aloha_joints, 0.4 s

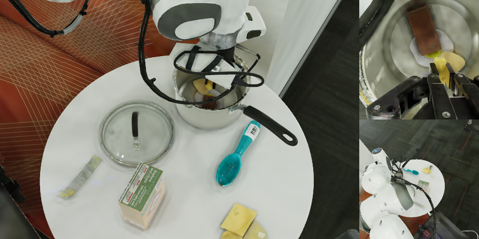R joints -19 56 -1 -75 3 130 -42, 698 -246 61, 0 3 -100, -32 95 3, 16. Camera 253 -644 875, 34 39 -86, 75 -66 0
[-0.333, 0.971, -0.025, -1.304, 0.057, 2.271, -0.726, 0.18]

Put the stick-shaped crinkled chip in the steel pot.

[-0.317, 1.021, -0.037, -1.252, 0.037, 2.277, -0.724, 0.00]
